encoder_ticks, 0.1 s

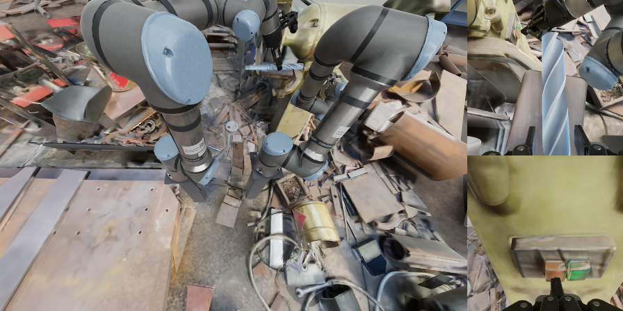R joints -126 -112 -133 21 113 -22, 448 -578 724, 76 -6 -64, -7 -100 0, 0. L joints -121 -92 -97 -63 68 55, 366 -274 950, 5 -48 -88, -100 0 -5, 42. Camera -339 8 1366, 48 -7 -88, -7 -100 4
620,770,533,2283,3338,1798,0,666,1004,942,1333,2820,2677,42

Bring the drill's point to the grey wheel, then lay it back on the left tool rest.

621,761,533,2293,3337,1799,0,670,1011,945,1320,2818,2681,42
